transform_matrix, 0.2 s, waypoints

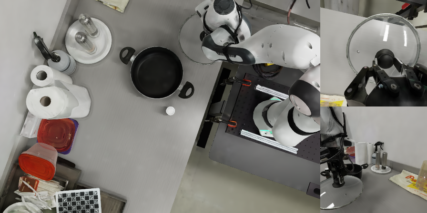R 389 -232 167, -1 2 -100, -21 98 2, 44. Camera 461 186 1487, 1 -4 -100, -94 -34 0
matrix: -0.979 -0.206 -0.007 0.389 -0.206 0.978 0.016 -0.232 0.003 0.018 -1.000 0.167; gripper: 0.044

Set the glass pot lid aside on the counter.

matrix: -0.979 -0.206 0.000 0.399 -0.206 0.979 -0.006 -0.251 0.001 -0.006 -1.000 0.116; gripper: 0.004
